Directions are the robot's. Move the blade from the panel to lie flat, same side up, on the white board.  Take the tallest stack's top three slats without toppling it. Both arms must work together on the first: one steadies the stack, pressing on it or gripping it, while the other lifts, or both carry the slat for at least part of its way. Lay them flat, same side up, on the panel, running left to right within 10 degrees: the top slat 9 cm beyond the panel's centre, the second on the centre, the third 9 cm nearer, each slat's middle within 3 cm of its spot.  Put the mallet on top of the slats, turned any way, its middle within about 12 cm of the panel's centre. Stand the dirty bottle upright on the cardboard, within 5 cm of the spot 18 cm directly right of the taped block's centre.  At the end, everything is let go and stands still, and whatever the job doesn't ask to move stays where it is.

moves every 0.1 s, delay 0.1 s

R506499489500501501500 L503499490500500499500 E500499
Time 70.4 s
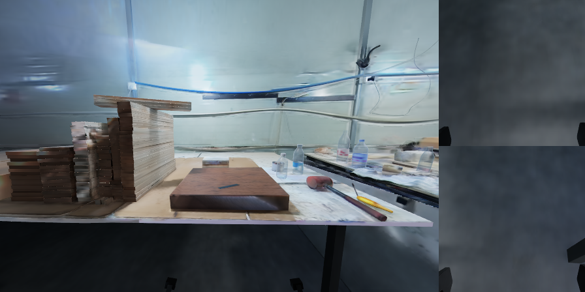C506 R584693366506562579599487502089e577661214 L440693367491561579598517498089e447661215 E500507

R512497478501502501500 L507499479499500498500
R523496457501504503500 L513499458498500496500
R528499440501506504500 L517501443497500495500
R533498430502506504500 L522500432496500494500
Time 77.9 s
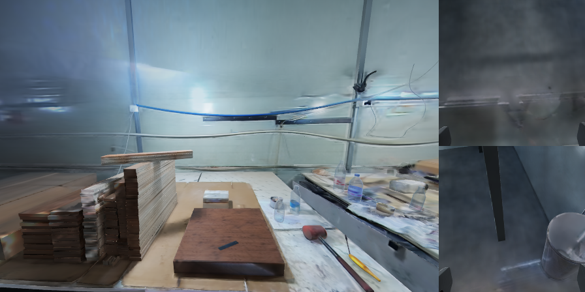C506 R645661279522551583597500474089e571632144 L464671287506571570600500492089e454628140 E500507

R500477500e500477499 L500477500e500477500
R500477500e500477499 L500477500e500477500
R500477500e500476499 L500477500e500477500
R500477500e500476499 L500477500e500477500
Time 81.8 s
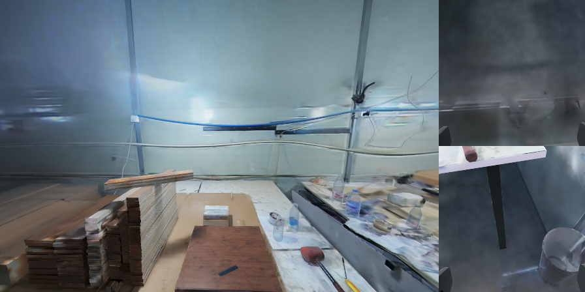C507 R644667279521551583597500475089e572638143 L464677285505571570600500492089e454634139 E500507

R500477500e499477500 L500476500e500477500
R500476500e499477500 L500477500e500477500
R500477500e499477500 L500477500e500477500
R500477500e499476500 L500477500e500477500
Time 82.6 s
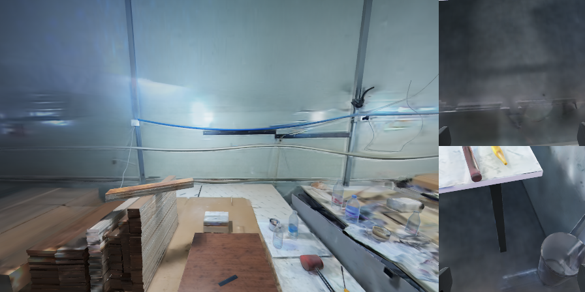C507 R644660283522551583597500475089e572631147 L464671290506571570600500492089e454628144 E500507

R500477500e499477500 L500477500e500477500
R500477500e499477500 L500477500e500477500
R500477500e499477500 L500477500e500477500
R501477500e499477500 L500476500e500477500
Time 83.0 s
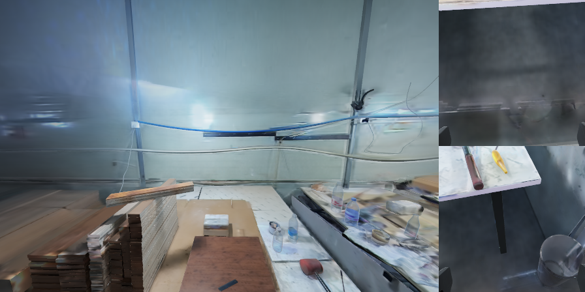C506 R644661281522551583597500474089e570632146 L463671290506571570600500491089e452628144 E500507

R500477500e499476500 L500476500e500477500
R500482500e499482500 L500482500e500482500
R500490500e499489500 L500489500e500489500
R501496500e499495500 L500496500e500495500
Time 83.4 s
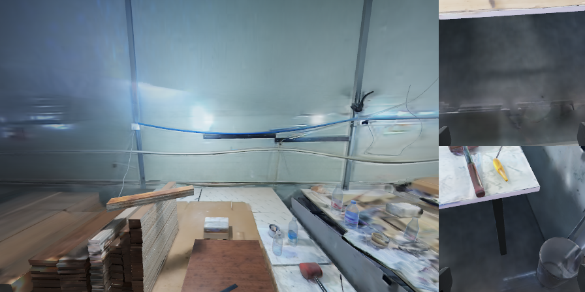C508 R645664283521551583597500476089e574635147 L464674289505571570600500493089e456632142 E500507

Re499497500 Le500497500
Re499497500 Le500497500
Re499497500 Le500497500
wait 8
L500498500
hold
hold
hold
hold
E375725
E375725
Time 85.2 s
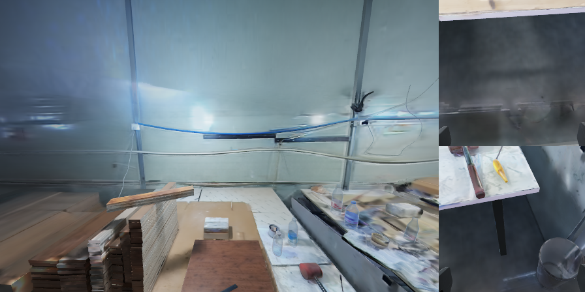C508 R645664283521551583597500476089e574635147 L465674289505571570600500493089e456632142 E500507

E408686
E471610
E499540
hold
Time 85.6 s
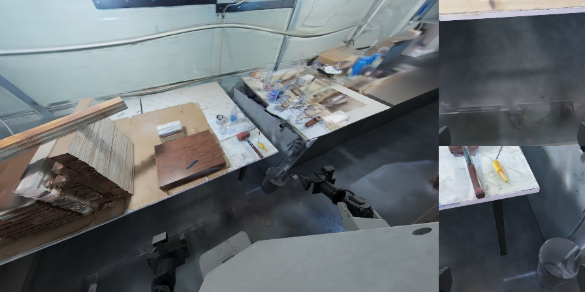C551 R620652321484551584598500518089e612623167 L453662251475571566594500535089e506620114 E475551

hold
B504503502
B508506504
B512509505
B515511505
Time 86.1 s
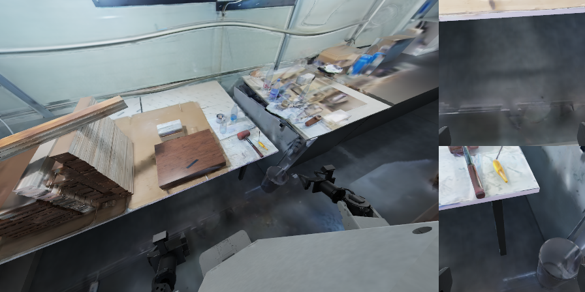C551 R619652321484551584598500518089e611623168 L453662251475571566594500535089e506620114 E475552

R499498500 B516512506
B516512506
B516512506
R500498500 B516513506
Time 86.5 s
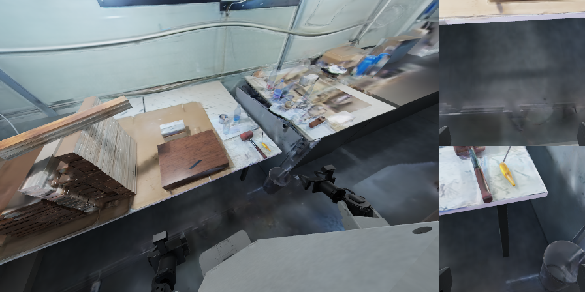C552 R618654320485551585598500518089e609626166 L451664251476571566594500535089e504622113 E475552

B516513506
B516513506
B516513506
B516512506
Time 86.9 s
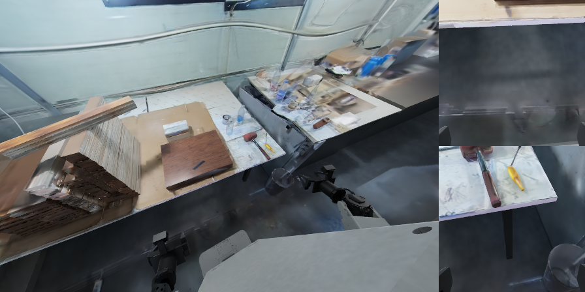C551 R617650324485551585598500518089e608621170 L450660255476571566594500534089e503618117 E475552

B516512506
B516512506
B516512506
B517513506
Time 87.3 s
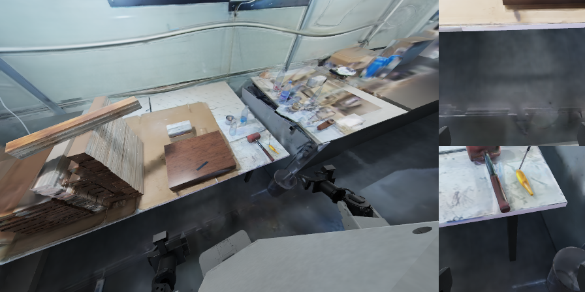C552 R614655323486551585599500517089e603627170 L446665256477571566594500533089e497623118 E475552

B517513506
B517513506
B516513506
B516512506
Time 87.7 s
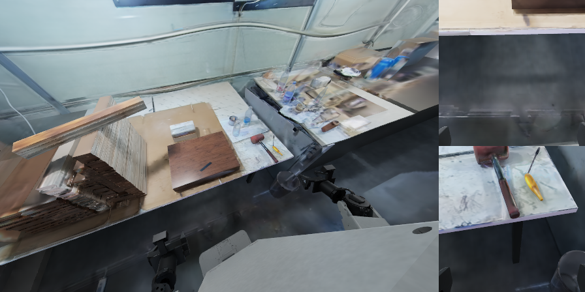C552 R614651325485551585599500517089e603623172 L446661257476571566594500534089e498619119 E475552

B516512506
B516512506
B516513506
B516513506
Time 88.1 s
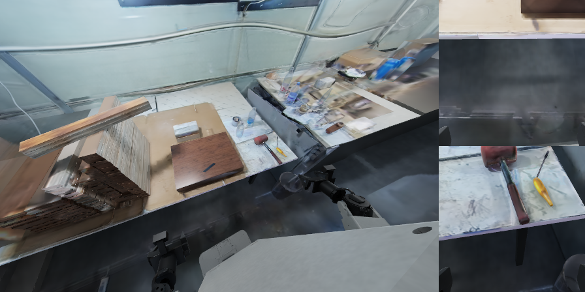C552 R615650324485551585599500517089e605621171 L448660257476571566594500534089e499618119 E475552

B516513506
B516512506
B516512506
B517512506
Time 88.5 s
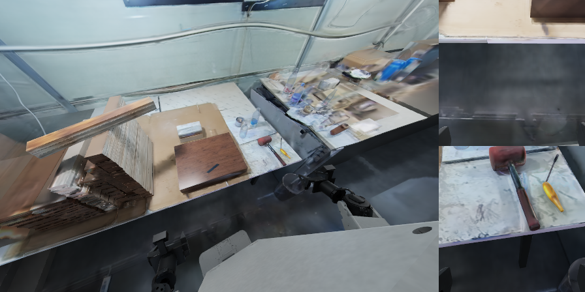C552 R620654324485551585598500518089e611626170 L453664255476571566594500534089e505622118 E475552

B517512506
B517513506
B516513506
B516513506
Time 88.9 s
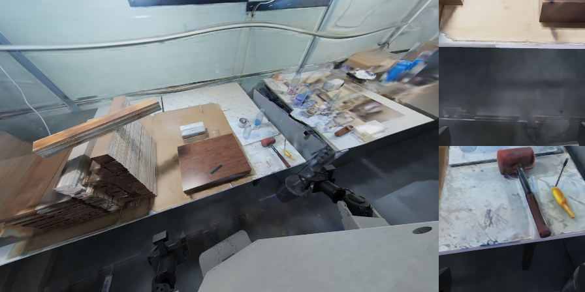C552 R616655320485551585598500517089e606626166 L449665251476571566594500534089e501623114 E475552

B516513506
B516512506
B516512506
B516512506
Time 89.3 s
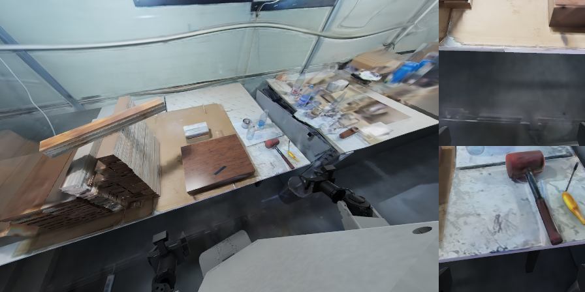C552 R609654324483551584598500519089e602625170 L443664252475571566593500536089e498622116 E475552

B516512506
B516513506
B517513506
B517513506
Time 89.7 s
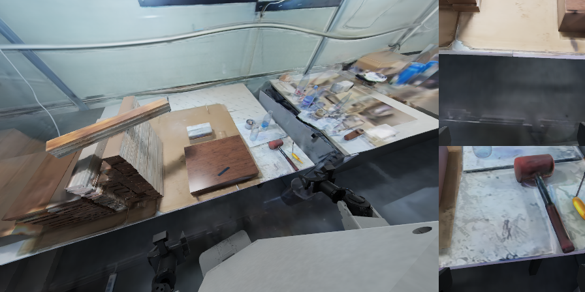C551 R616650322485551585598500518089e607622169 L449660253476571566594500534089e501618116 E475552

B517512506
B516512506
B516512506
B516512506
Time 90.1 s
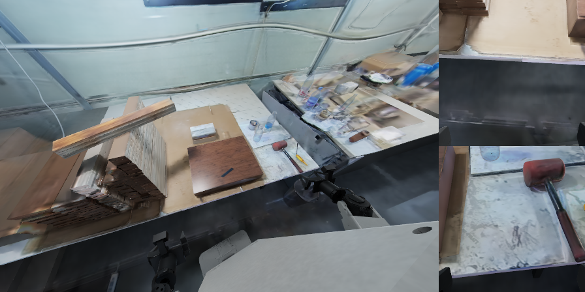C551 R611650322485551585599500517089e601621168 L443660254476571566594500534089e495618116 E475552

B516513506
B516513506
B517513506
B517512506
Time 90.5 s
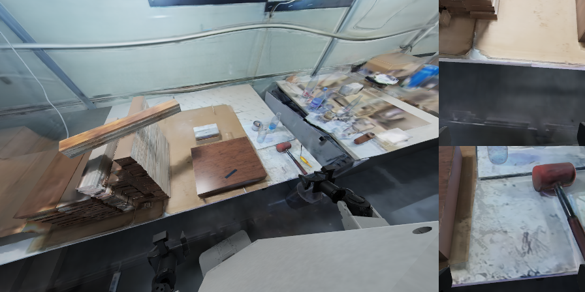C552 R618654323485551585599500517089e607626170 L450664256476571566594500534089e501622118 E475552

B517512506
B516512506
B516512506
B516513506
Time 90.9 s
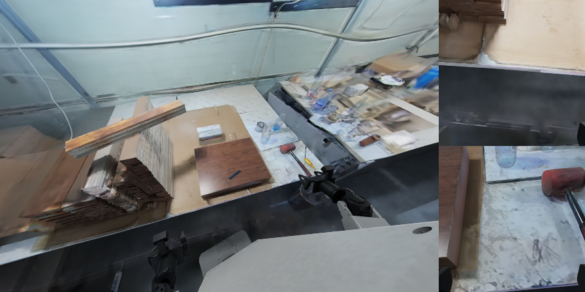C552 R616656320485551585598500518089e607628166 L449666250476571566594500535089e501624113 E475552

B516513506
B516513506
B517512506
B517512506
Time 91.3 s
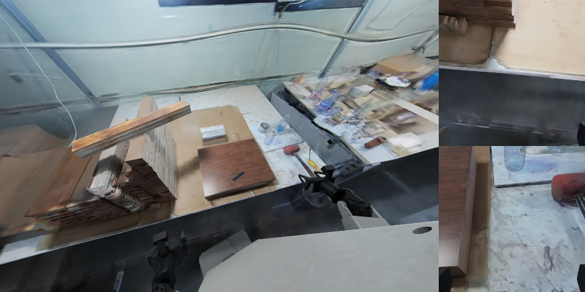C551 R616653325485551585598500518089e606625171 L448664256476571566594500534089e501621118 E475552

B517512506
B516512506
B516513506
B516513506
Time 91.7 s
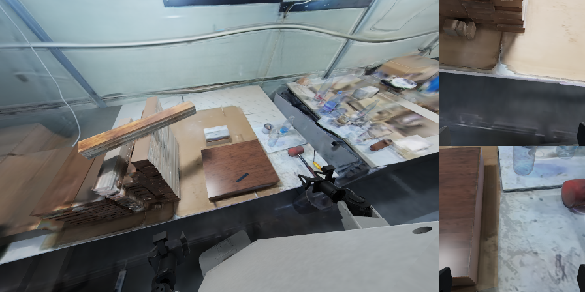C551 R615653323486551585599500517089e605624170 L447663256477571566594500533089e498621118 E475552

B516513506
B516512506
B517512506
B517512506
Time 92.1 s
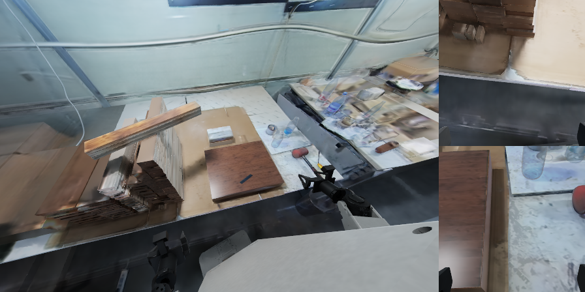C552 R616653324484551584598500519089e608624170 L449663253475571566594500535089e503621116 E475552

B517512506
B516512506
B516512506
B516512506
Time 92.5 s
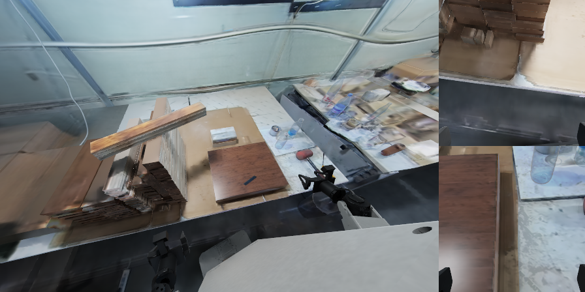C551 R614651326485551585598500518089e604622172 L446661257476571566594500534089e498619120 E475552

B516513507
B516513506
B517513506
B517512506
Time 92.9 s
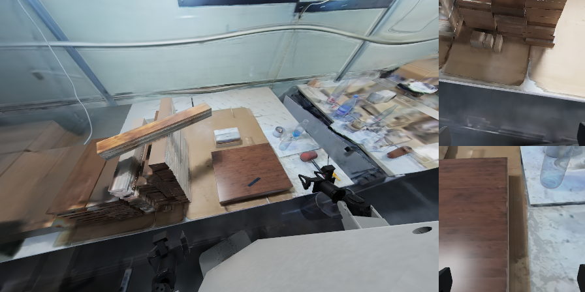C552 R618650322485551585598500518089e609621169 L451660253476571566594500534089e503618116 E475552

B517512506
B516512506
B516512506
B516512506
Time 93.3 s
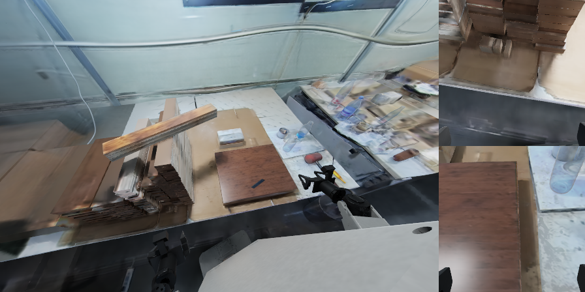C551 R618652325484551585598500518089e609624172 L451662255476571566594500535089e504620118 E475552

B516512506
B517512506
B517513506
B513510504
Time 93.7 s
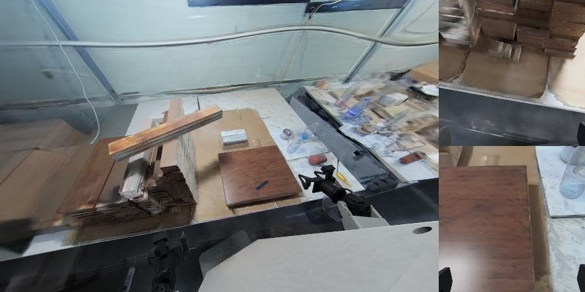C552 R617654322484551584598500518089e609626168 L450664252476571566594500535089e504622115 E475552

B509507503
B505504501
hold
hold
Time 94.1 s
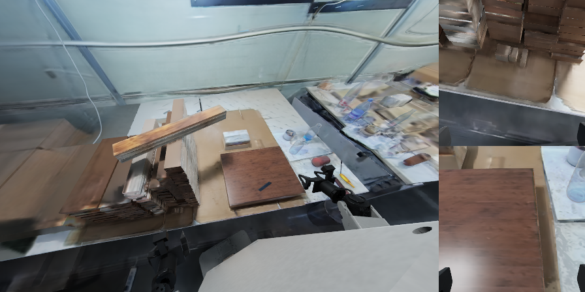C552 R619654323484551585598500518089e610625170 L452664254476571566594500535089e505622116 E475552

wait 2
R506501509501501500500
R513504519
R525509538503501500500
R533510552504500500500e514528552
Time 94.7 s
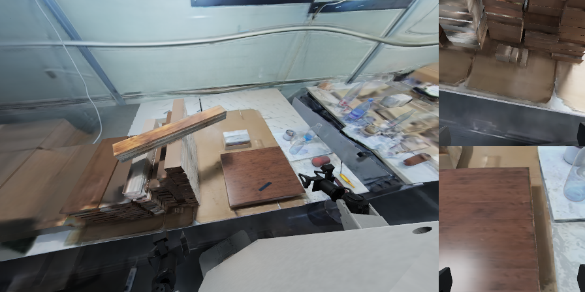C552 R622656327485551585599500517089e611628175 L452664254476571566594500535089e505622116 E475552

R538511561504500500500e516529562
R539511565504501500500
R541512566504501500500
R542510565504501500500
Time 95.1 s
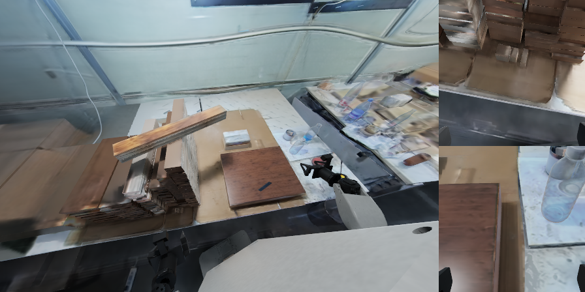C552 R636663348486547587599501516089e618637195 L452664254476571566594500535089e505622116 E475552

R539510560504501500500
R536509557504501500500
R526505543503500500500
R518502531
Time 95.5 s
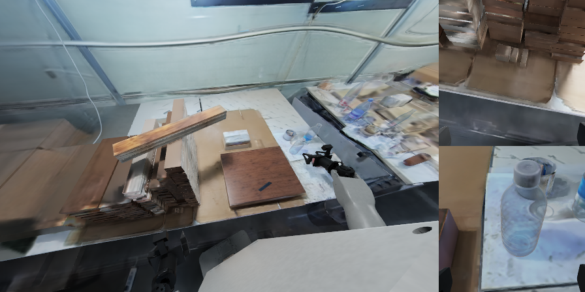C552 R652668370487543589599499514089e625640216 L452664254476571566594500535089e505622116 E475552

R507497516
R503499506
hold
hold
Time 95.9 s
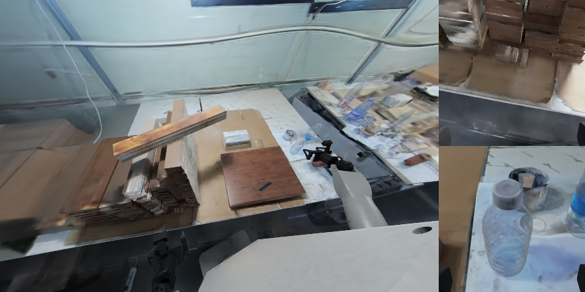C552 R655668376487542590599499515089e627640224 L452664254476571566594500535089e505622116 E475552

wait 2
R497507508
R495514516
R492523527
R491521537
R494516541
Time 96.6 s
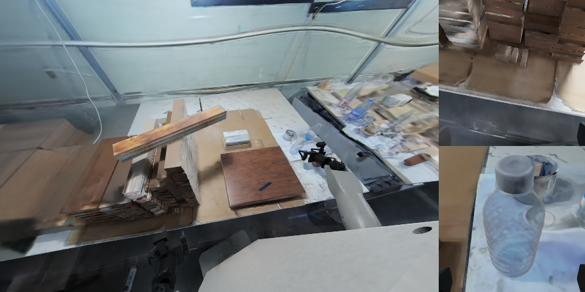C552 R652675379486543589599501515089e626641228 L452664254476571566594500535089e505622116 E475552

R496512541
R498507535
R500504528
R500499516501501500461
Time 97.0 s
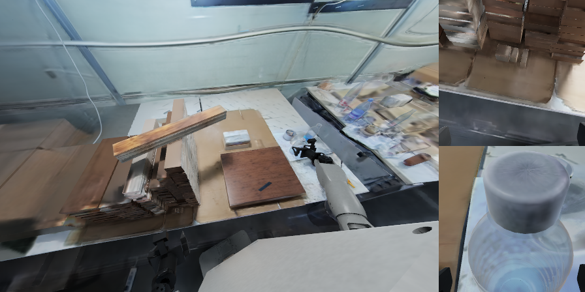C552 R649683394486543589599501515089e623642243 L452664254476571566594500535089e505622116 E475552

R502498506500501500461
R501497501500500500474
R501497501500500500491
R502497501500500499491
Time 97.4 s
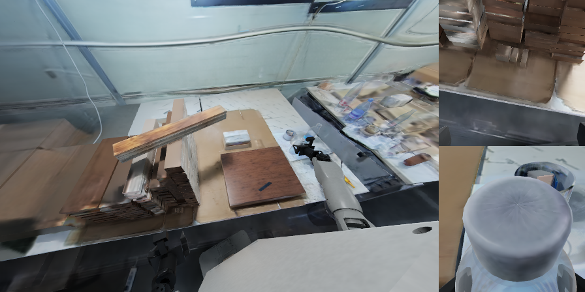C552 R649683398486542590599501515060e623642247 L452664254476571566594500535089e505622116 E475552

R501498500500500499491
R501487500
R501476500
R501458501
R502445502
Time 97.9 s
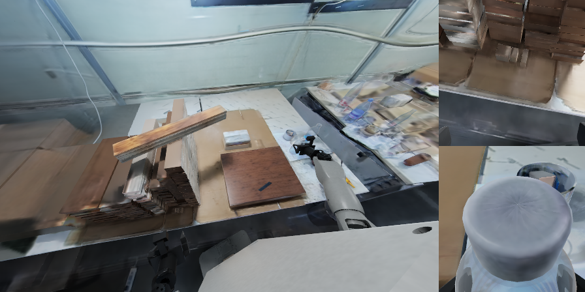C552 R648680397486544589599501515060e624642246 L452664254476571566594500535089e505622116 E475552

R501450502
R500462502
R499483501
R499494500
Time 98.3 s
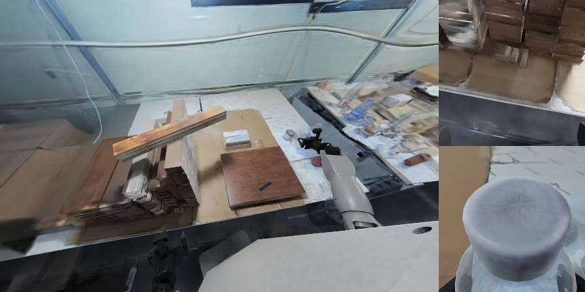C552 R649664398486543589599500515060e626641244 L452664254476571566594500535089e505622116 E475552

R500496500
R500496500
R500496500
R500496500
R500496501
R500497500
R501497500
R500498500
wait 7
R488498506500498500490
R477498511500497500490
R456498521500494500490
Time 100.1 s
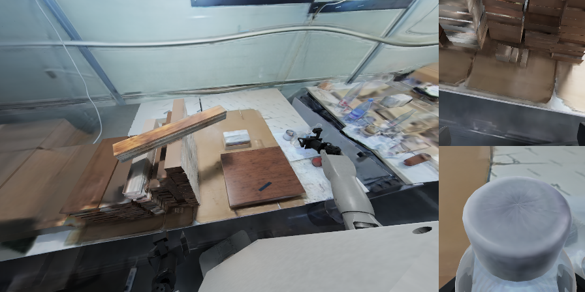C552 R648664398486543589599500516060e626641245 L452664254476571566594500535089e505622116 E475552

R440495530500491500490
R432492536501490501490
R434490537501490500490
R435491537501491500490
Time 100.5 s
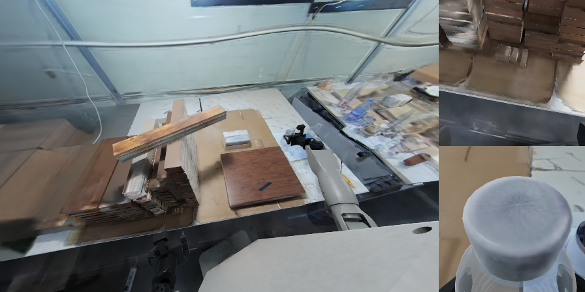C552 R623665408475543587596501528060e622641253 L452664254476571566594500535089e505622116 E475552

R435491536500491500490
R433491536500490500490
R433492537501490500490
R442503534501492500490
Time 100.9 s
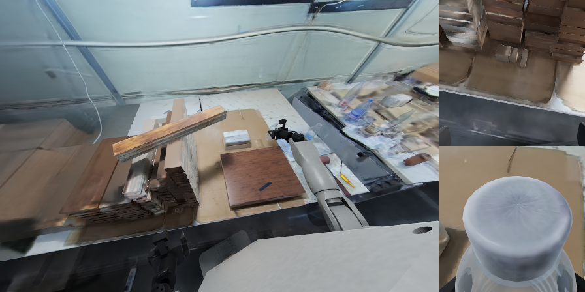C552 R597665420463544582591501541060e615641266 L452664254476571566594500535089e505622116 E475552

R449515531501493500490
R472530518500496500490
R489539507
R498535501
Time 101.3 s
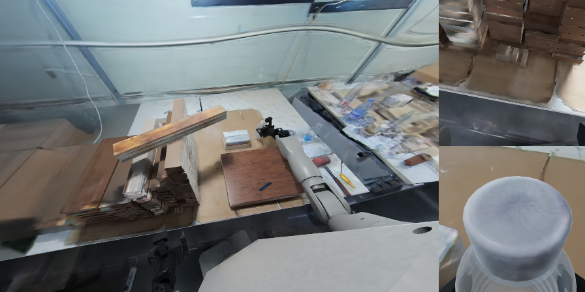C552 R579672430457542580588500547060e605640277 L449664254476571566594500534089e501622117 E475552

R500534499
R498521500
R497508502
R496499503
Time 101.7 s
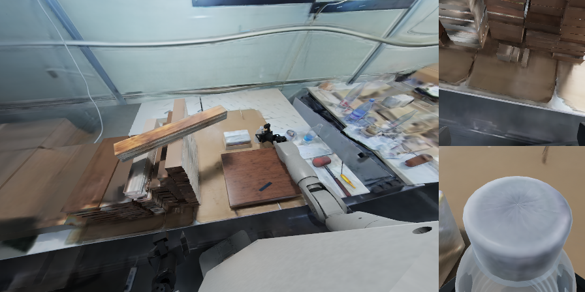C552 R581685428458543580589500546060e602640278 L449664254476571566594500534089e501622117 E475552

R497499502
R497499501
R497498501
R497498501
R496498501
R497499500
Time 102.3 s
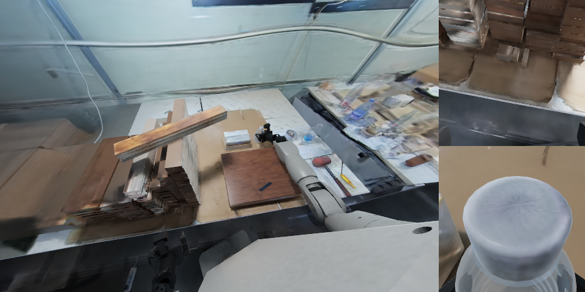C552 R581685429458543580589500546060e602640278 L449664254476571566594500534089e501622117 E475552

R498499500
hold
hold
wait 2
R500498500500500500525
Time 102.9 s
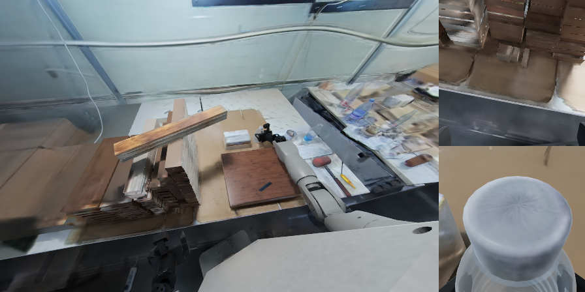C552 R580685429458543580588500547060e601640279 L449664254476571566594500534089e501622117 E475552

R500498500500500500525
R500499500500500500518
hold
hold
